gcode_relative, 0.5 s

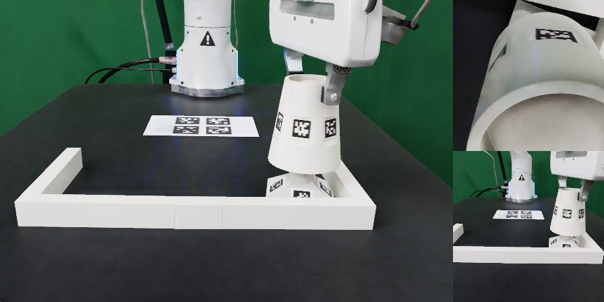R 595 97 150, 0 0 -100, 98 17 0, 79. Camera 1082 -41 249, -93 8 -35, 8 100 3

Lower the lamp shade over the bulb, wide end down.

G91 G1 X-0.1 Y-1.1 Z68.2 A0.0 B0.0 C0.0 S79.8
